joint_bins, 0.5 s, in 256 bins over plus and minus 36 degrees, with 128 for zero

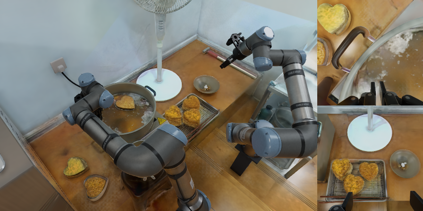R joints 45 -127 110 -95 -71 -42, 373 -429 548, 49 -2 -87, 0 -100 3, 87. L joints -87 -117 -68 -85 90 -37, 689 267 361, 0 0 -100, 64 -77 0, 10. Camera -78 540 1390, 45 -44 -78, -69 -72 0

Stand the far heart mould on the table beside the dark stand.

128 128 128 128 128 128 254 95 95 155 134 128 95 32
